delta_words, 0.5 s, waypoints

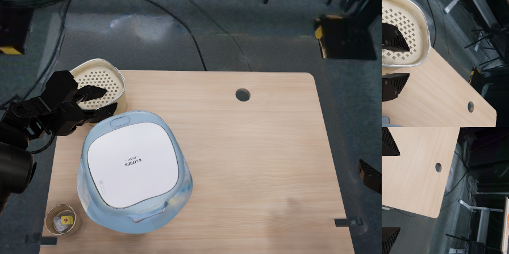R 455 643 244, -30 59 75, 93 -1 38, 108. L -166 716 392, 47 65 60, 64 21 -73, 37. Camera 855, 6 91 41, 100 -7 0

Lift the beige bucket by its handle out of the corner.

L right 2 down 15 away 2 tipaway 0 close 6
